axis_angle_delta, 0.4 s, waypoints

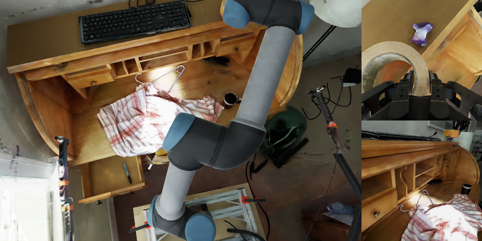R 722 -386 660, 27 -33 -90, -77 -64 0, 24. Camera 153 36 1260, 32 -9 -94, -26 -96 0

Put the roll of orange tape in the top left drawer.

position: -9.5 12.2 -2.4; rotation: 0.00 -0.38 0.93 8.7; gripper: 0.0
